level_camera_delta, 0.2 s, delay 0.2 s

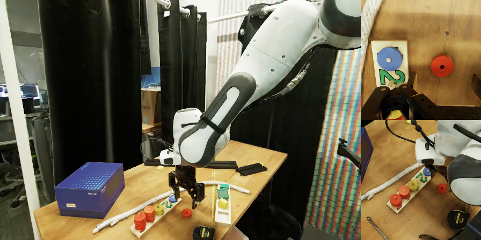R 12 445 545, 1 100 0, 76 -1 -64, 71. Camera 495, 0 24 97, 100 2 0

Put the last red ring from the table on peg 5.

R503522498500497500499
